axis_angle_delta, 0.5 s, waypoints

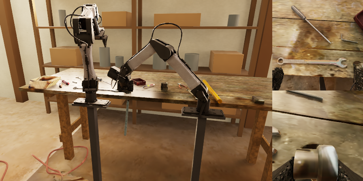R 224 156 20, 76 9 -64, 15 -99 4, 45. L 275 363 308, 46 1 -89, 4 -100 0, 94. Camera -982 -178 435, 93 21 -32, 22 -98 0

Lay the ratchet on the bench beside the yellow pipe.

right position: 0.6 0.3 2.2; rotation: 0.62 -0.73 -0.28 3.6; gripper: 0.0
left position: 0.0 0.0 0.0
